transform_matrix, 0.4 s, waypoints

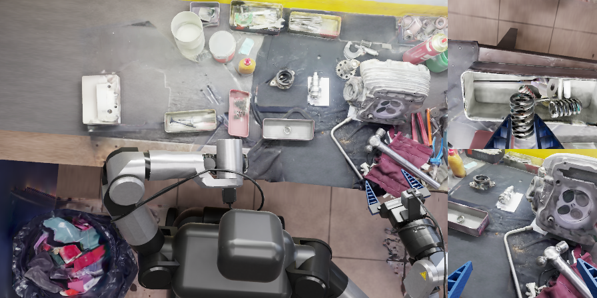R 248 -415 223, 77 30 -57, 39 -92 4, 101. L 263 37 83, 0 0 -100, -17 99 1, 20. Camera 246 44 1403, 4 0 -100, 8 -100 0
right matrix: 0.511 0.387 0.768 0.248 0.250 -0.921 0.298 -0.415 0.823 0.039 -0.567 0.223; gripper: 0.101
left matrix: -0.986 -0.166 -0.004 0.263 -0.166 0.986 0.005 0.037 0.003 0.006 -1.000 0.083; gripper: 0.020

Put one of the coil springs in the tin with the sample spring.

left matrix: -0.988 -0.087 0.129 0.422 -0.105 0.984 -0.144 0.017 -0.115 -0.156 -0.981 0.097; gripper: 0.000
